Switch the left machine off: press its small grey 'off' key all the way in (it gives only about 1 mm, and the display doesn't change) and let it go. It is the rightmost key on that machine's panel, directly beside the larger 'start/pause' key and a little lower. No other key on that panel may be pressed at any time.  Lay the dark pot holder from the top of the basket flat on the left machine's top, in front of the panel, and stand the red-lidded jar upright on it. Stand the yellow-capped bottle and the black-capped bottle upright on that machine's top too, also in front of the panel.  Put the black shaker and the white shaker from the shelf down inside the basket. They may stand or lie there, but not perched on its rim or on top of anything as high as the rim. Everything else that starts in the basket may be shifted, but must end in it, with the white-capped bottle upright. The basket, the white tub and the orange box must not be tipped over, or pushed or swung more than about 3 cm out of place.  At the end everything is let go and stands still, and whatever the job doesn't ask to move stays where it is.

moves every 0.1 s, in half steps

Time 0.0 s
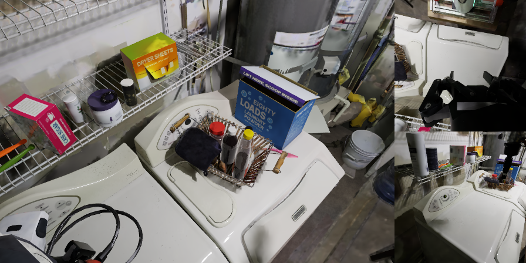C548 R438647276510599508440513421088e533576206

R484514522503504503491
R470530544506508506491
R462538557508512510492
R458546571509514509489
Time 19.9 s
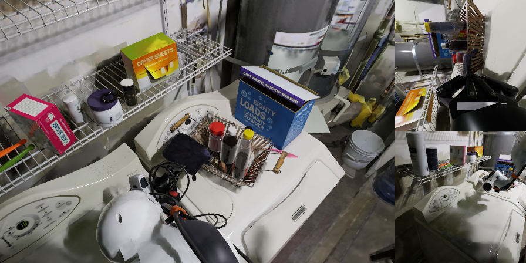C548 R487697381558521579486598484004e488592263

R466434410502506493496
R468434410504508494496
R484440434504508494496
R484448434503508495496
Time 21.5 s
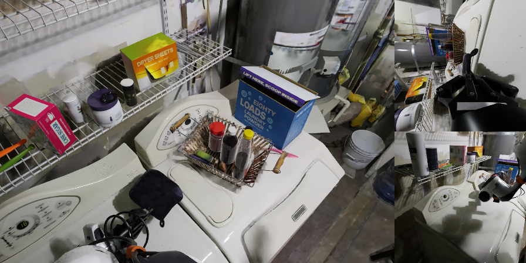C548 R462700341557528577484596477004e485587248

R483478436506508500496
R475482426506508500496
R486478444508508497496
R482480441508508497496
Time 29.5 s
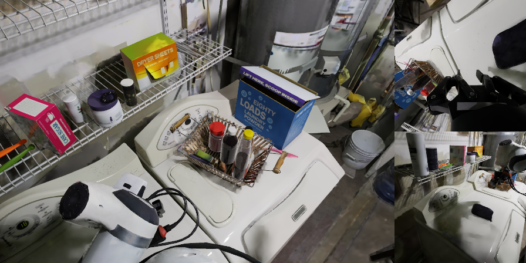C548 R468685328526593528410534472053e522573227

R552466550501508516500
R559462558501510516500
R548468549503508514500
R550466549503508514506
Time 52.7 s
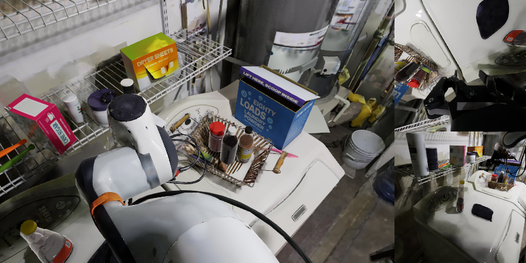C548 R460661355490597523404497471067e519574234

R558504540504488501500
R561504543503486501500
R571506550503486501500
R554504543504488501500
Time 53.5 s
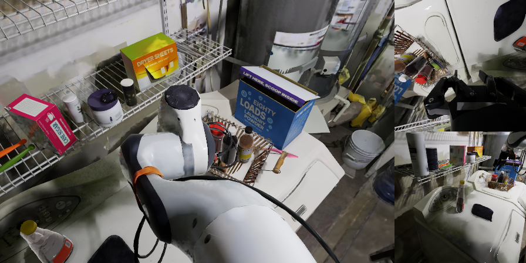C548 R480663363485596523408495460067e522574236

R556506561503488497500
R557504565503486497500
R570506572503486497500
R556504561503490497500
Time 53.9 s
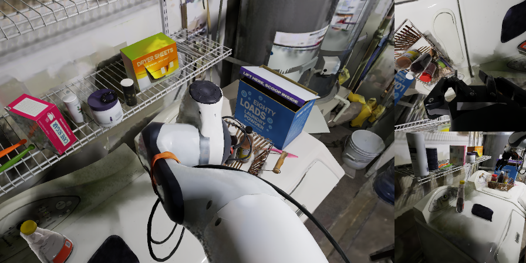C548 R490663369483596524411495455067e521575239

R559504563503488495500
R561504564503486495500
R571506569501484496500
R557504557501488496500
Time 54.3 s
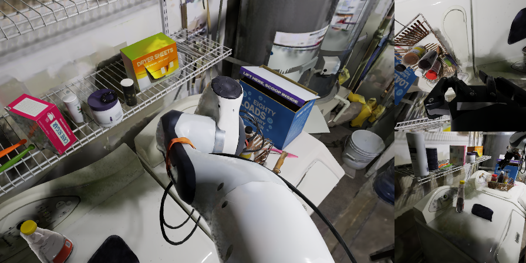C548 R499664375482595525413496450067e520576243

R559506558498488494500
R562504560498486494500
R573504566498484494500
R559504558498488494500
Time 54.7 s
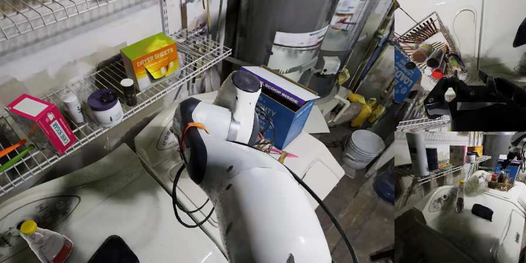C548 R509665381480595524416496446067e519577248

R562506560498488494495
R563506561498486494495
R573506566501484496500
R557506559500486494500
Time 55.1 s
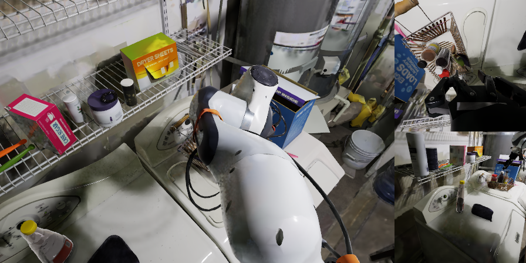C548 R519665387479595524419497441062e519579254

R562506560498486494500
R563506561498484494500
R573506568498484494500
R559506558498486494500
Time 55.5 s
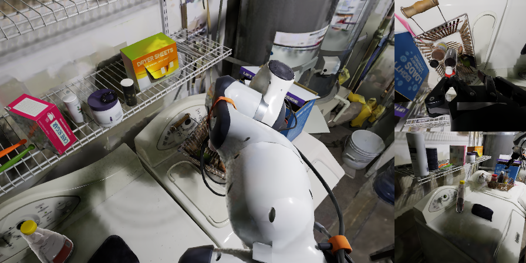C548 R529666392478595523422497437062e519583261

R562508560498486494500
R563510563498484494500
R568508566499484496500
R557508559498486494500
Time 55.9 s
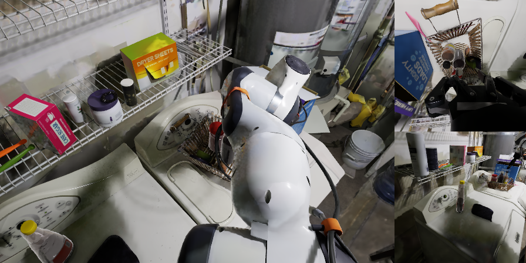C548 R539667398477595523426498433062e520587268

R550510555498488494500
R538510551498488494500
R531508549499488496500
R527506544499488496500
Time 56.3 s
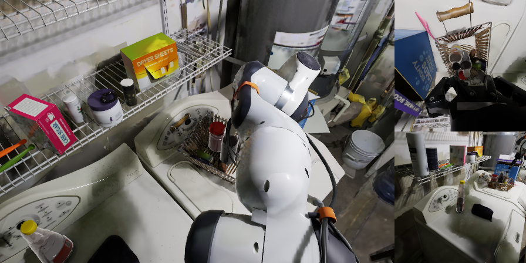C548 R546667402477595522428499430062e522591274

R523506539499490496500
R520506534499490496500
R515506531499492496500
R512506530499492496500
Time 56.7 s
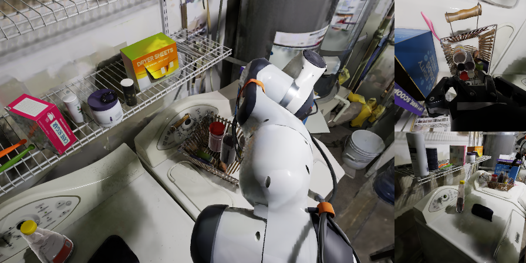C548 R550668405477595522430499429062e524594277

R511506528497492497500
R511506528497492497500
R506506525497492497500
R501508523499494496500
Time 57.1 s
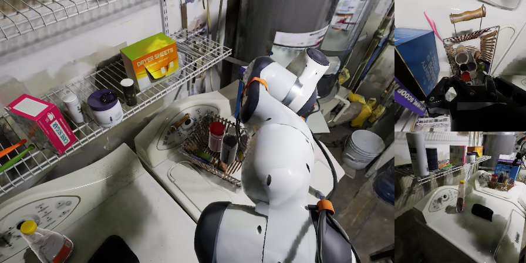C548 R552668406476595522431499428062e525596279

R498508520499494496500
R495506516499494496500
R495504516499494496500
R495504516
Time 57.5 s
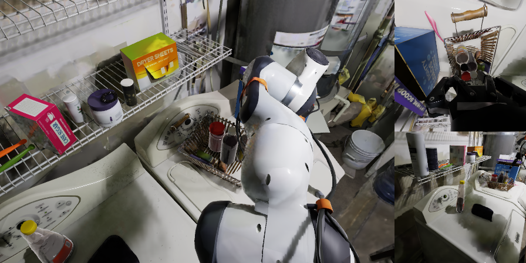C548 R552668407476595521431499427062e525597280

R496504514
R499504511
R502502506
hold
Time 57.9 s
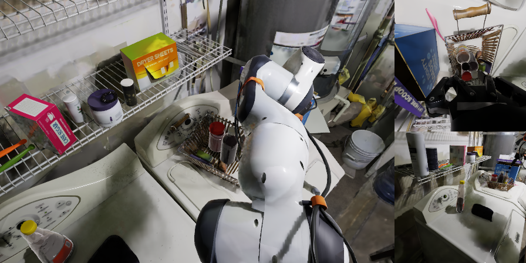C548 R551669409477595521433500426062e525599282

R501498497
R501496496
R501498496
R501498496
R501498496
R499498496
R499498496
R499498496
R499498496
R499498496
R499500496
R499498496
R499500496
R499500496
R499500496
R499502496
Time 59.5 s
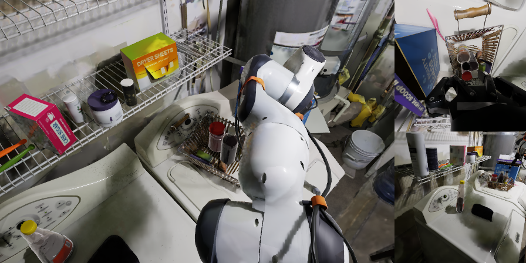C548 R552668409477595521433500426062e525599282

R499502496
R494524502
R489546506
R484566514
R483578525
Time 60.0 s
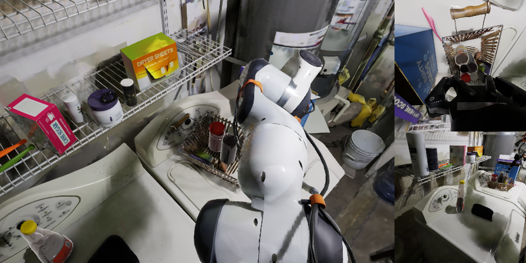C548 R550673408476595519433498426062e525599283

R487574530
R491566530
R497546528
R498532526
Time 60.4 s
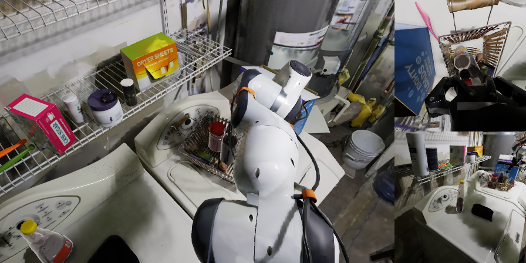C548 R548682409477596518433498426062e524601285

R500518525506502500500
R501512523507502502500
R501510523507502502460
R501510523507502502460
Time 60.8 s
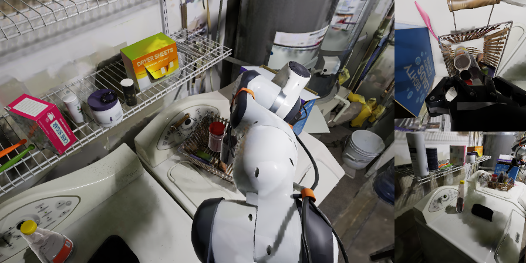C548 R548682409477596517433498426054e524602285

R501510523507502502460
R501510523507502502460
R499510517504502501461
R500510513503500501470
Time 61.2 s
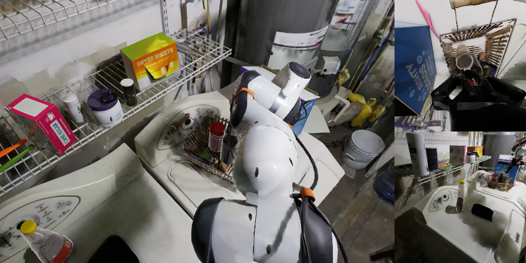C548 R548682411477595520432499426031e524602285

R501510510500500500470
R501510508500500500470
R503510508
R502510506
R502508506
R502508506
R502474506500504500490
R502440506500506500490
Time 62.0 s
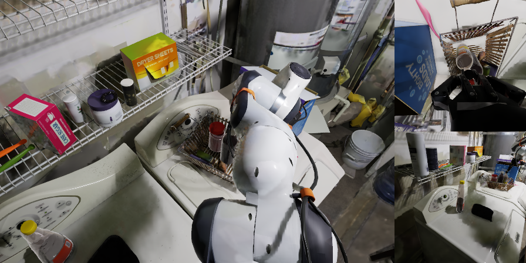C548 R548682411477595521432499427031e524602285

R502394506500512500490
R502350506500516500490
R507320483498518501490
R509352476496514499490
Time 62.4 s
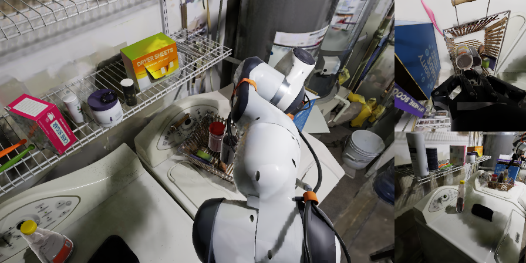C548 R547668414477594524428500430031e524601284

R513354458496514499490
R517396431495516497490
R518424408493516498490
R515446386493516498490
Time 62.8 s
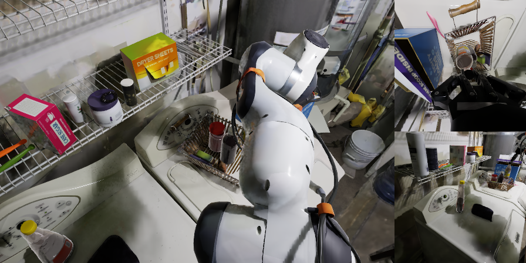C548 R550656408478594525424500435031e525595278

R506460399494512500490
R478466402498512501490
R456472405500514500490
R437474401500516500490
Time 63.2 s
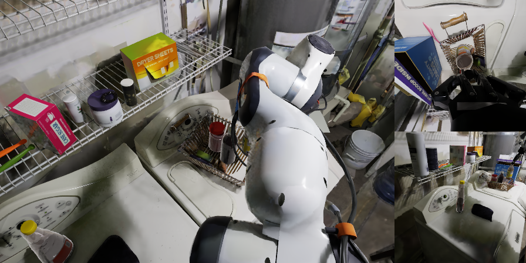C548 R548654398479595524421499438031e523587268

R446474415500512500490
R441472418500512500490
R438474422500514500490
R430474422500514500490
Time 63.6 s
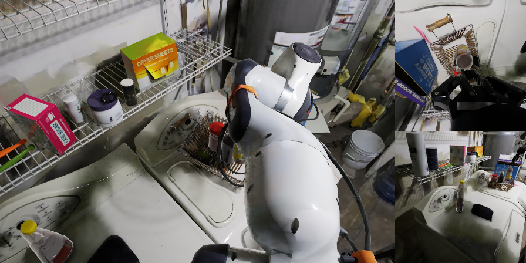C548 R538655390480595524419498442031e522581258

R443474435500512500490
R437474437502512499490
R434474440502512499490
R425476439502512499490
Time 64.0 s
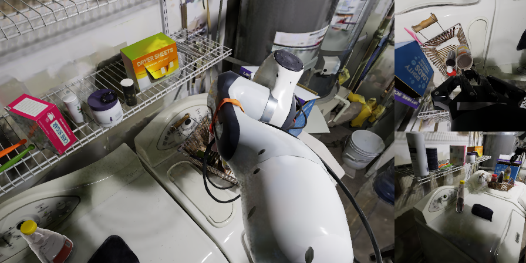C548 R527655384481595525416497445031e522578250

R440474446502510499490
R438476447504512499490
R436476447504512499490
R427478446504514499490
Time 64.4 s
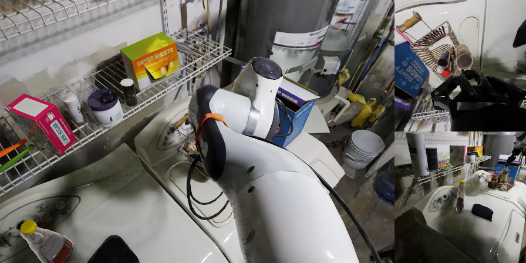C548 R516656379482595525414497448031e522576244

R442476454504512499490
R441478454504512499490
R440480453504512499490
R431482451504514499490
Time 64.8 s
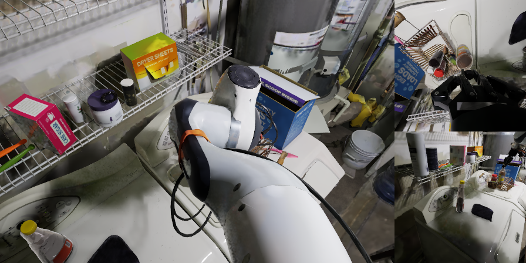C548 R505657375483595526412497452031e522575239

R446478457504512499490
R444480458504512499490
R441480456504512499490
R434484454504514499490
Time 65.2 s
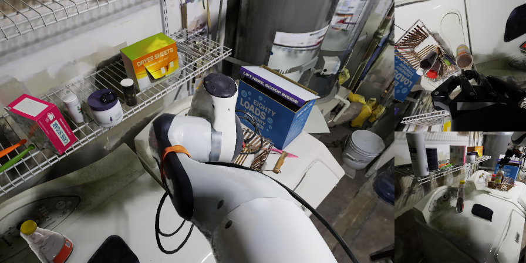C548 R494659370483595526411497455031e522574236

R449482462504512499490
R447482461504512499490
R445484461504512499490
R434486459506514498490
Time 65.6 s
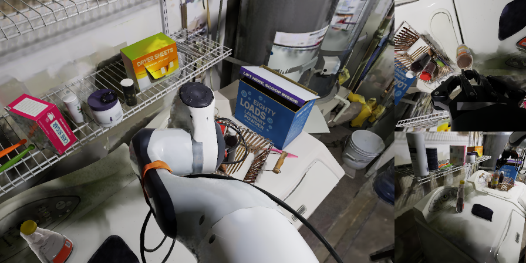C548 R483661365484595526409496459031e521574234

R448482465506512498490
R446482463506512498490
R446484463506512498490
R437486462506514498490
